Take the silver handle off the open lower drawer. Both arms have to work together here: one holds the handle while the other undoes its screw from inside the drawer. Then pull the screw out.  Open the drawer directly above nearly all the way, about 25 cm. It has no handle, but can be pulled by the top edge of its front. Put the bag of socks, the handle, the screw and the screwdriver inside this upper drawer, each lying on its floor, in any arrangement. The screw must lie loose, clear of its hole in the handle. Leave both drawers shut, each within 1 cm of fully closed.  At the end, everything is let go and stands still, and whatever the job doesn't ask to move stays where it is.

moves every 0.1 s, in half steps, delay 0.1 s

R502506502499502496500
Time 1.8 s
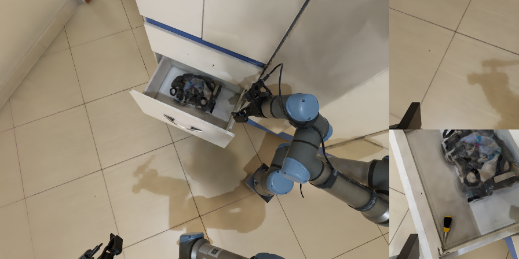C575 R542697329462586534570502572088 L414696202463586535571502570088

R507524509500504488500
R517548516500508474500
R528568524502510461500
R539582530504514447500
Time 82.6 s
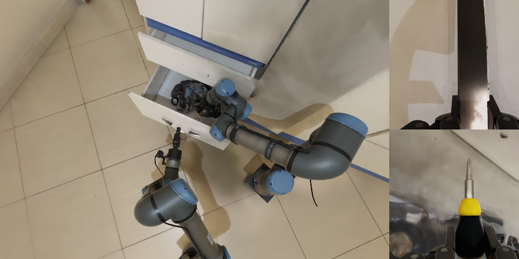C575 R502767353466594505408468476027 L474774328514500599500400500023

R494476515520456489490
R494474515520454487490
R496472515522452486490
R494468515522450484490
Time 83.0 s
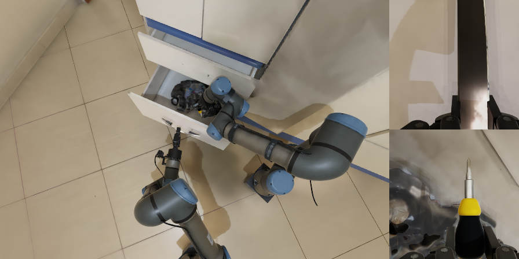C575 R501764355472596507415479451027 L474774328514500599500400500023

R496470515522448484490
R496466515520446485490
R498466512520444483490
R498462512519444481490
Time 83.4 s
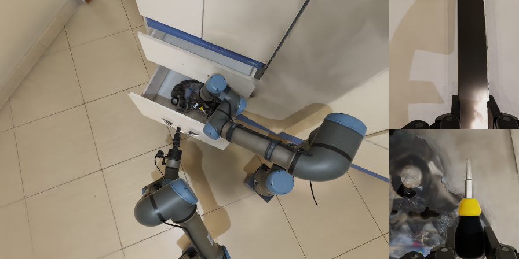C575 R501758358480597512439497421027 L474774328514500599500400500023

R498462512519442481490
R498458514517442481490
R500458512517440479490
R500456512517440477490
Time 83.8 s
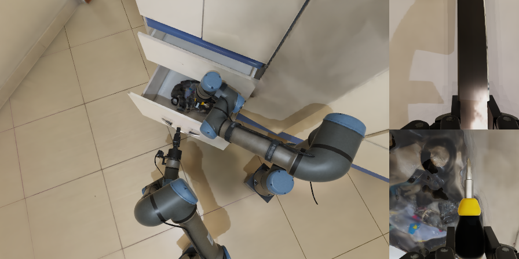C575 R501751360487598516472512405027 L474774328514500599500400500023

R502456512517438477490
R504452512514438475490
R504452510514438475490
R504450510512438474490
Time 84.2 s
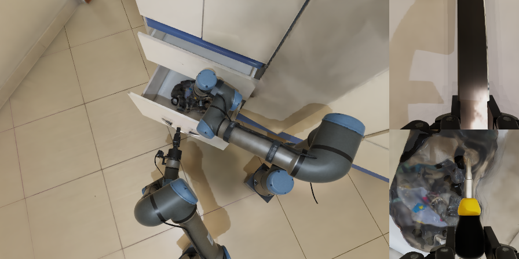C575 R501744362495597522514522404027 L474774328514500599500400500023

R506450511512438474490
R506446511510438472490
R507448509510438472490
R507444509509438470490
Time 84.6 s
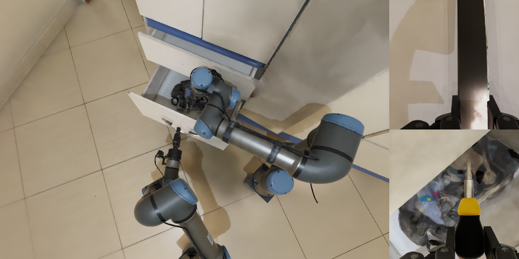C575 R503735364502596527554522419027 L474774328514500599500400500023

R509446509509438470490
R510442511507440468490
R509442509505440469490
R509442509505442469490
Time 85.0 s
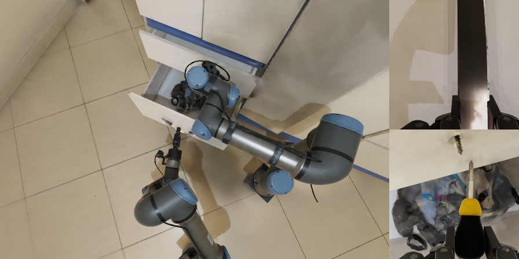C575 R504727365508594533581513443028 L474774328514500599500400500023

R509444509505444469490
R511442508505444469490
R511442508503446467490
R511444506501446467490
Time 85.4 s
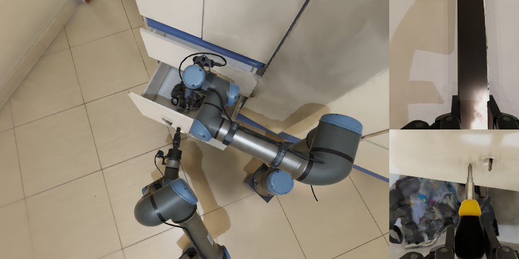C575 R507716366515590540598492481027 L474774328514500599500400500023

R509442507501448467490
R511446506501450467490
R511444504501452467490
R511446504499454468490
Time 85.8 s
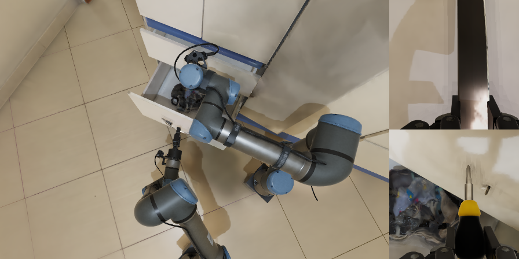C575 R509706367520587546595472512027 L474774328514500599500400500023

R509448503499456470490
R511450504499458470490
R511452502499460470490
R511452504500462472490
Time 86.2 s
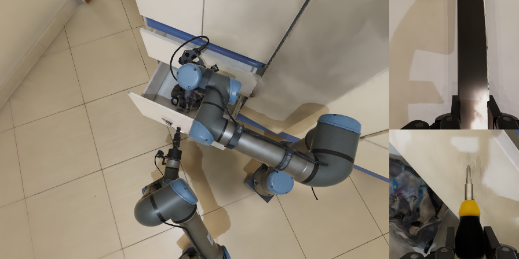C575 R511698367524583551581454537027 L474774328514500599500400500023

R509454503498464474490
R509456503498466474490
R508458501498468474490
R506462501498472476490
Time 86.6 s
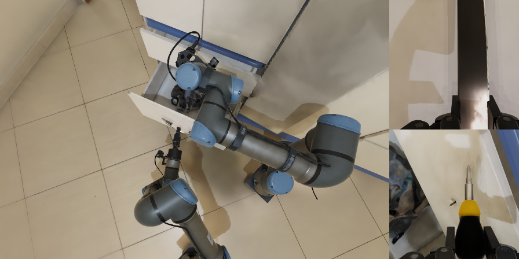C575 R512690368526579555562442554027 L474774328514500599500400500023

R506464501499474478490
R507466503499476482490
R507472503499478482490
R506472501497482484490
